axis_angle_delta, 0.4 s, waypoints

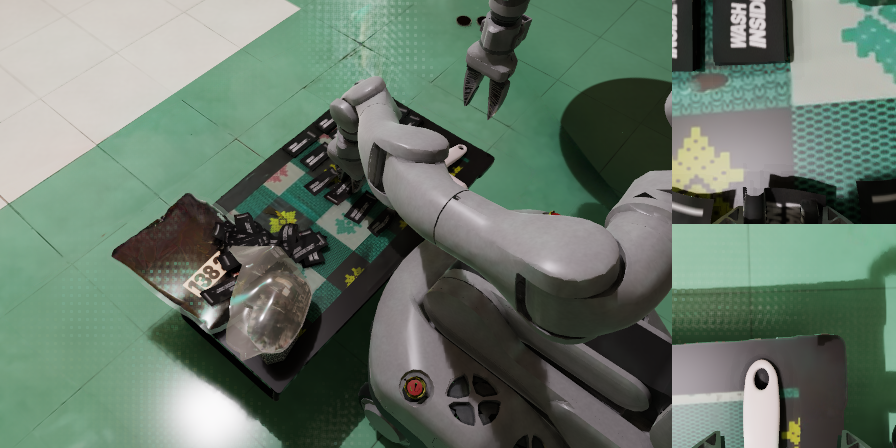R 434 -358 171, 0 -1 -100, -100 2 0, 54. L 581 -83 27, 16 -17 -97, -98 4 -17, 33. Camera 21 623 1163, 37 -43 -82, -75 -66 2

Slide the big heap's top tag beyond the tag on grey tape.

right position: 0.0 0.0 0.0; gripper: 5.5
left position: -0.3 -0.4 -0.1; rotation: -0.11 0.13 -0.99 0.5; gripper: 4.8
